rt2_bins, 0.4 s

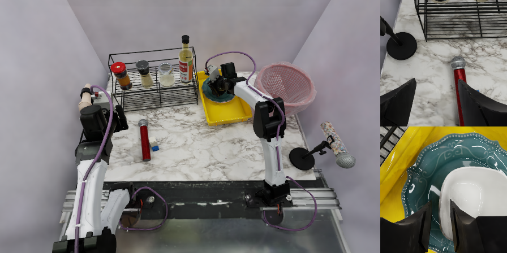R 574 -106 59, 59 40 -70, 70 -69 20, 28. L 285 342 230, 89 11 -44, 12 -99 0, 59. Camera -113 44 852, 49 -1 -87, -1 -100 0

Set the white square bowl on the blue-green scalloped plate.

0 96 117 169 130 122 128 172 128 128 128 128 128 128 80
